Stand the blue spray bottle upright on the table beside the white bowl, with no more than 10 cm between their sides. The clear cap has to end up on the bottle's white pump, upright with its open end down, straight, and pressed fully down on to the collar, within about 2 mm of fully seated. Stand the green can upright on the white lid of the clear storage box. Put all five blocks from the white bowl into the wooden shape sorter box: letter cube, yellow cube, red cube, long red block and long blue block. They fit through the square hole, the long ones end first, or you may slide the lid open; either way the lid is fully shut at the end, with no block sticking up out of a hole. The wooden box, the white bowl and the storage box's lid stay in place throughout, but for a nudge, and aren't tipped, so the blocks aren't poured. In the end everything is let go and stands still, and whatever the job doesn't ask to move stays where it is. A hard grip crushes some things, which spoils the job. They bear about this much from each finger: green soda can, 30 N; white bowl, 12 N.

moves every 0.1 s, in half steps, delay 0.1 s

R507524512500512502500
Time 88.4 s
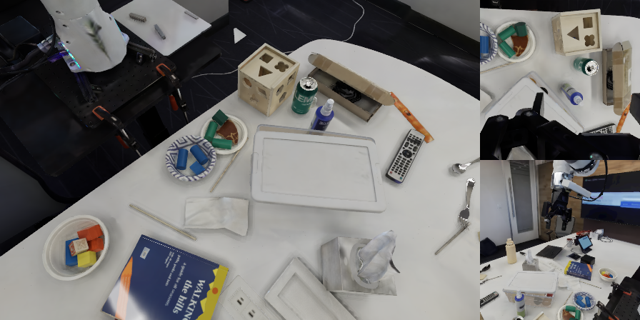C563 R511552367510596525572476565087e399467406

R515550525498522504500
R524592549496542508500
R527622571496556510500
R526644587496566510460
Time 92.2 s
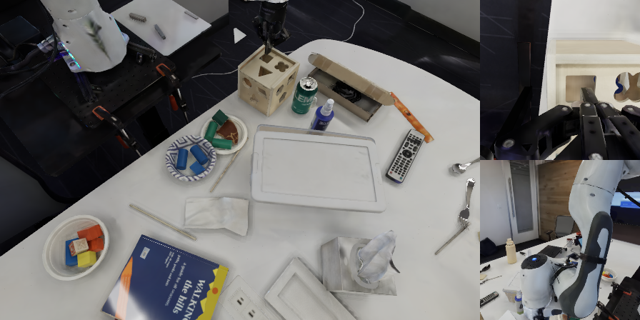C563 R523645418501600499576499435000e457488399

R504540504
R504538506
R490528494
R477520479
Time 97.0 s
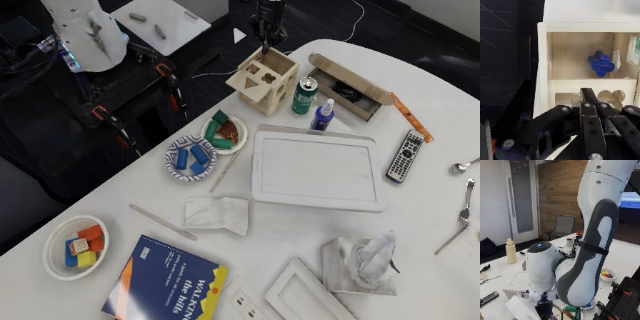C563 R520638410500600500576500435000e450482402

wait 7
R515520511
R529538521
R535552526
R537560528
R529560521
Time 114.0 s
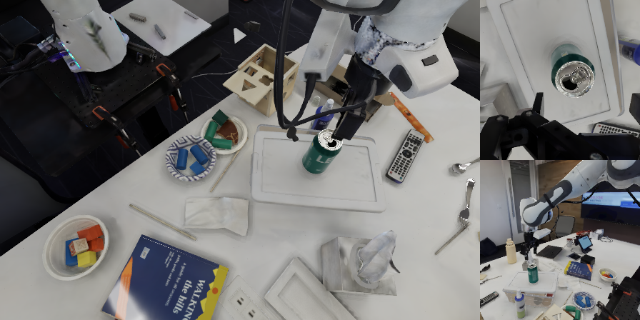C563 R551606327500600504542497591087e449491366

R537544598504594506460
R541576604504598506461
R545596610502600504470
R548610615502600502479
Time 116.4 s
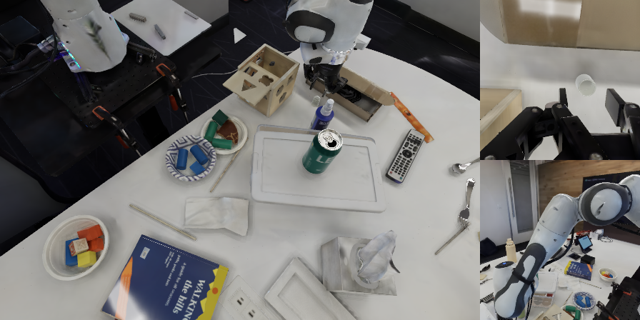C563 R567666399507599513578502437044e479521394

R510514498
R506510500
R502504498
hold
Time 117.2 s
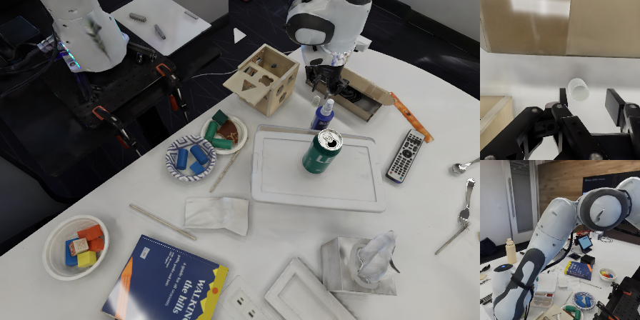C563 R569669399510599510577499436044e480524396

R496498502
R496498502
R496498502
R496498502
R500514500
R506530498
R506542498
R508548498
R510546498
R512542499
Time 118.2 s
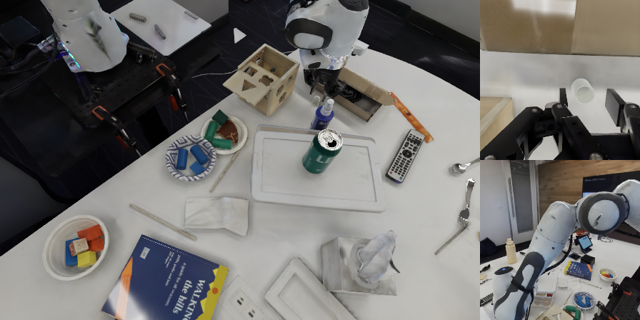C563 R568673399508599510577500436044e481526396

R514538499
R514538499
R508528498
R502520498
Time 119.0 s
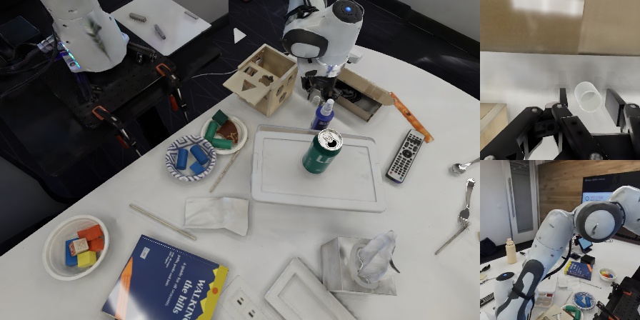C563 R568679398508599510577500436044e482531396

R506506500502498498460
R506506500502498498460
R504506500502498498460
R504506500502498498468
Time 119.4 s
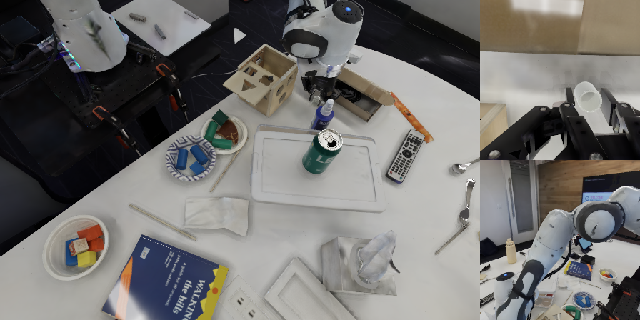C563 R568679398509599510577500436028e482531396

R498478502502498500476
R490450502502498500476
R486408501500500500476
R480368501
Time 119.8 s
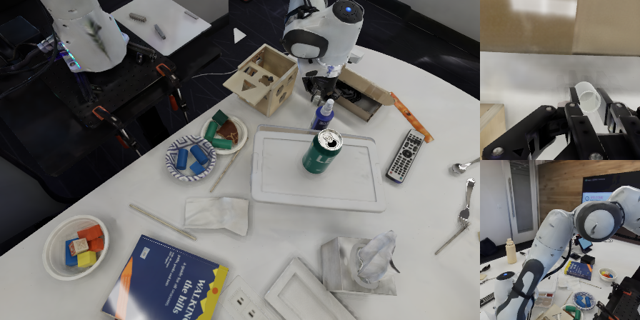C563 R569677398510599510577499436024e482530395

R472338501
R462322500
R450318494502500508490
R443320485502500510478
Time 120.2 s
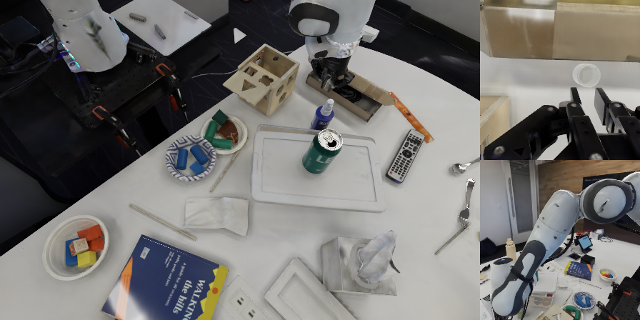C563 R572658398513599510577496436017e477517396

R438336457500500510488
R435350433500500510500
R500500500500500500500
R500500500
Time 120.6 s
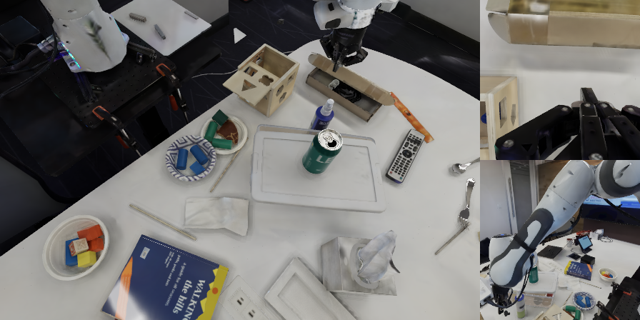C563 R571636393514599510577496436000e470502395

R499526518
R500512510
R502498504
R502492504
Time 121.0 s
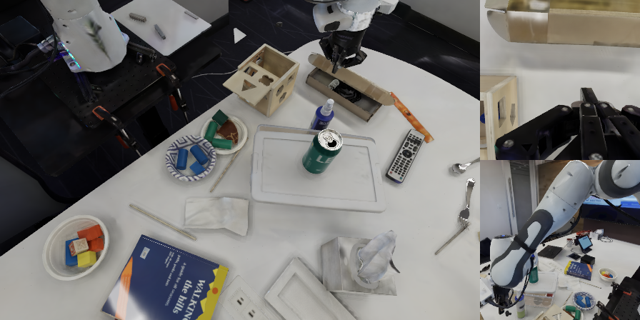C563 R571638394513599511577497436000e470503394

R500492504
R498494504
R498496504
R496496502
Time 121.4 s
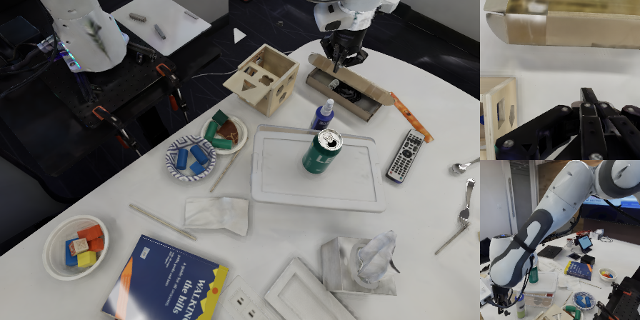C563 R571638394514598511577496436000e470503394

R496496500
R496496498
R496496496
R496496496
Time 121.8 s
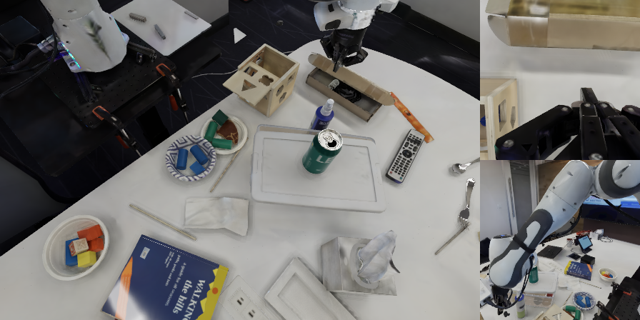C563 R571638394514598511577497436000e470503395

R496496498
R496496500
R496498500
R494498502
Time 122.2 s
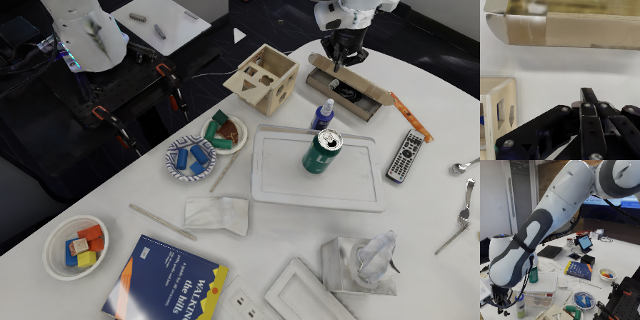C563 R572638394514598511577496436000e470503395

R494500500
R494500500
R483494475498500506540
R472486453496500508540
R462476412489500511540
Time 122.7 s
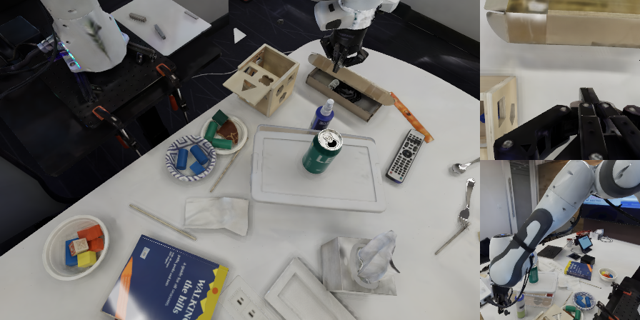C563 R571637393513599510577497436007e469502395

R456466386487500513540
R452464374485500515540
R454464372485498517540
R467472392487498513532
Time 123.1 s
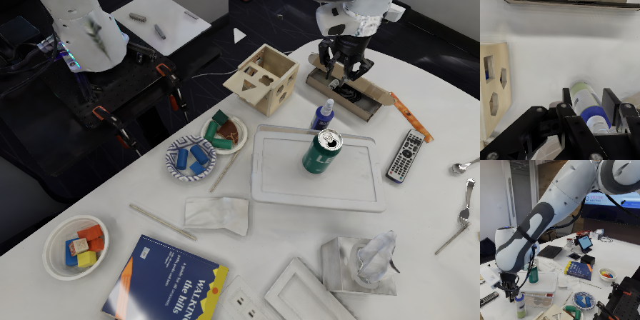C563 R565633377506600505576498435042e467499393

R482478413489498511524
R495490446492498508515
R503498470494496506506
R507504484496496502500
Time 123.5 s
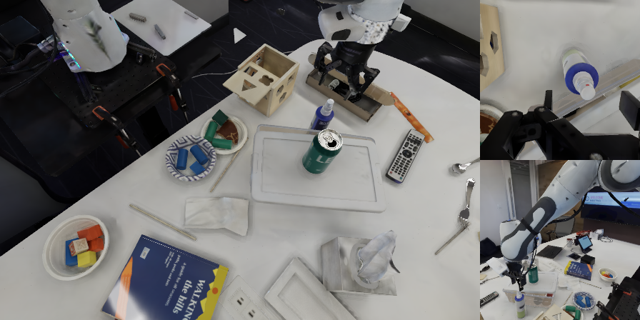C563 R561629365501600501576500435070e465497391

R506506490
R506506490
R506506490
R506506490
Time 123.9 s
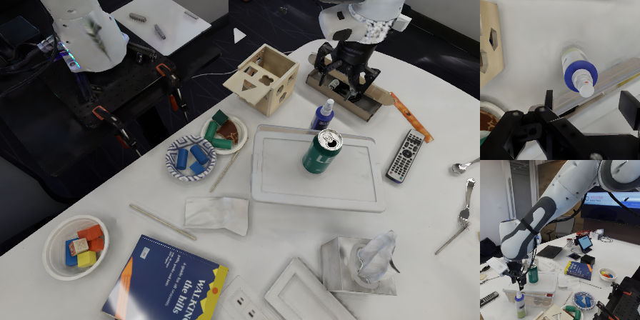C563 R561629364501600500577500436069e465497391

R508506494
R508508498
R506508500
R504506502
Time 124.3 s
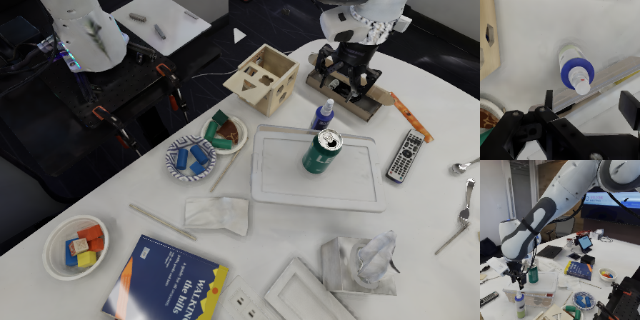C563 R562629363501600500577499437069e466498390

hold
hold
hold
hold
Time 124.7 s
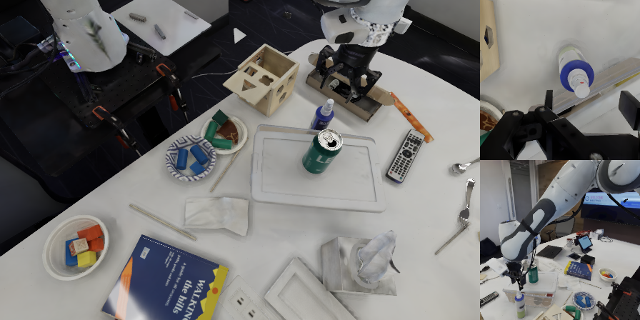C563 R562630363501600500577499436069e466499389

hold
hold
R502510498
R508520496
R508530496
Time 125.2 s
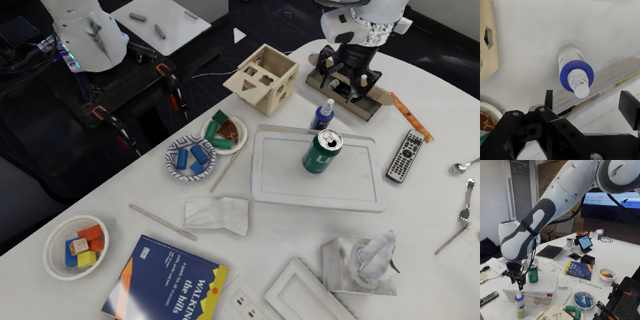C563 R562630363501600500577499436069e466499389

R508538496
R508546496
R510552496
R512556497
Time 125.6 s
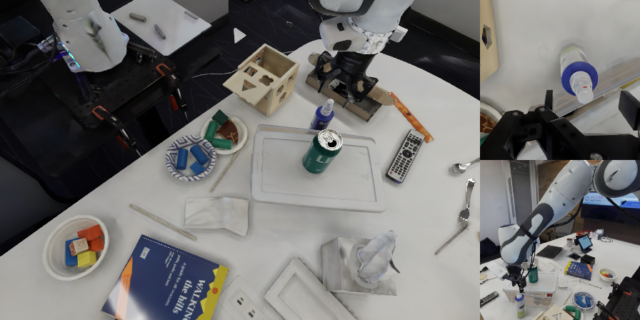C563 R562635363499600500577501436069e468502389

R514558497
R514560497
R516558499
R516554499
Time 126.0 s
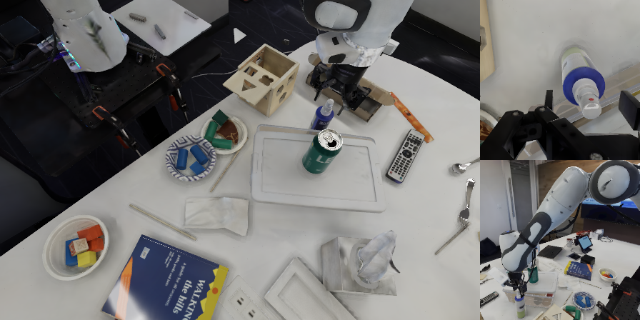C563 R561643363498600500577502436069e471506388

R514550499
R514544497
R514540497
R508528498
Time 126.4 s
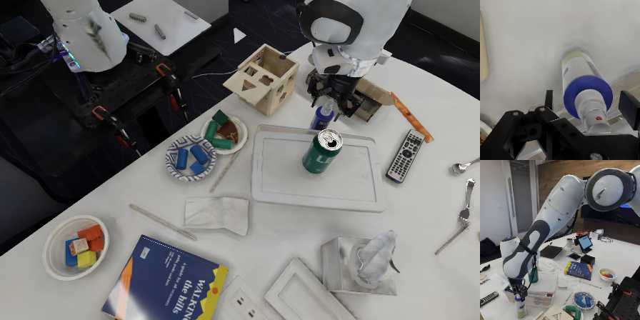C563 R561650363498600500577502436069e474510388

R504516500
R504508502
R504502500
R504502500500500494460
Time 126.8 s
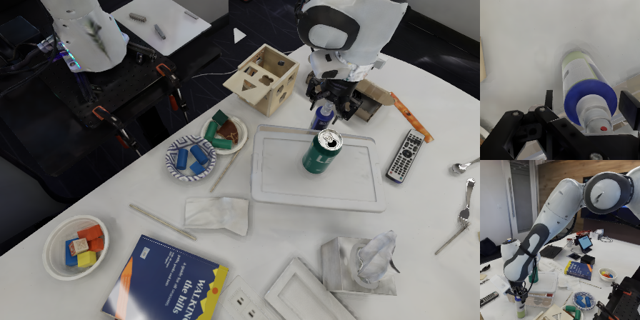C563 R561652363498600500577501436069e474512388

R504502500500502494460
R504502500500500494460
R504502500500500494460
R496474502500500496460
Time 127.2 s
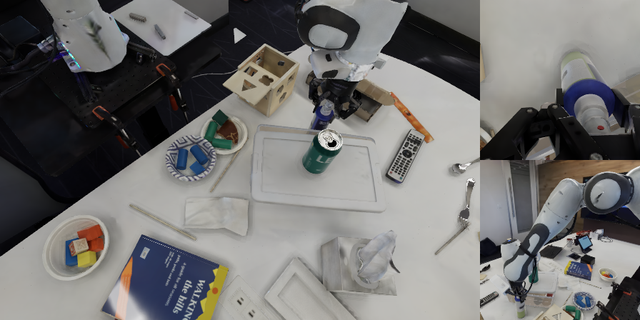C563 R562652363498600499577501436051e474512388

R488444503500500496460
R492420504500500498460
R498398502
R496414502
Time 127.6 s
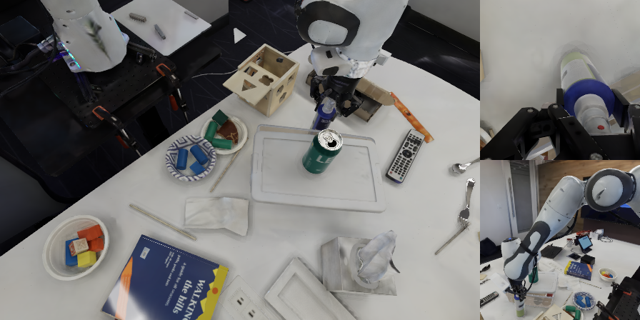C563 R563648363501600499577499436050e473510388

R488438503
R480464505
R476480505502500506490
R478484503502500506490
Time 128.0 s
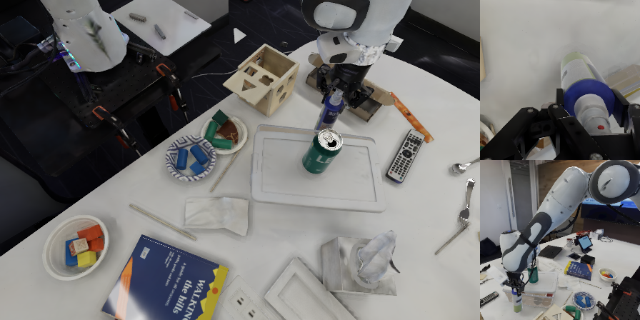C563 R564641363503600499577497436050e471505388

R480482503
R486480501
R490482502
R494488500
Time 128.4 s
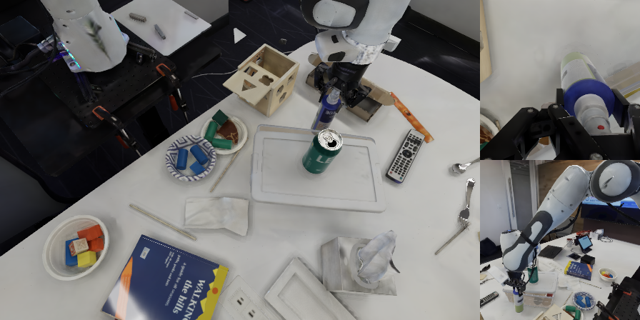C563 R562640363501600500577499436050e470504388

R498496500
R500502502
R502506502
R502506502
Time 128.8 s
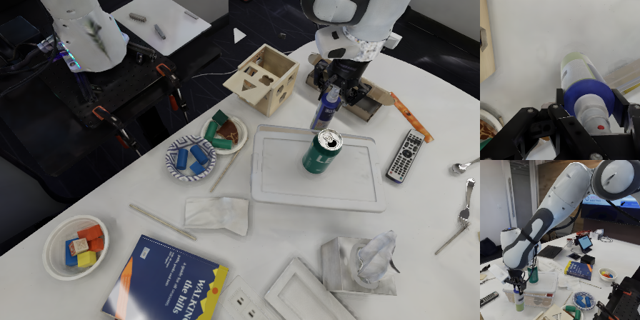C563 R561638363500600500576500435050e469503389

R504504500
R504504498
R504504496
R504504496
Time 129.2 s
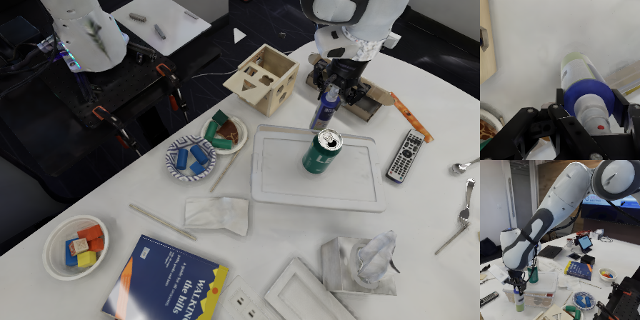C563 R561638364500600500577500436050e469503389

R504504498
R504504498
R506504500
R498470502
R492438502
R488382503
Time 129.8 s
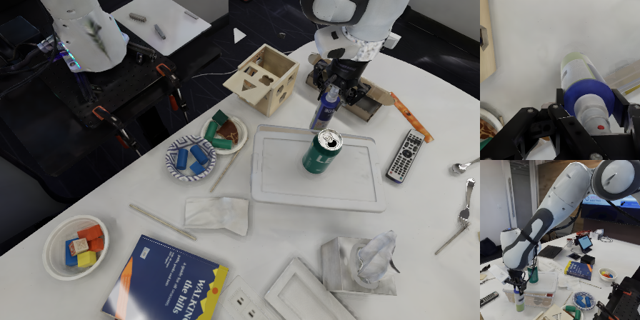C563 R561638363500600500577500436050e469502389

R480334505
R460300500
R442288491
R399316467498490504490
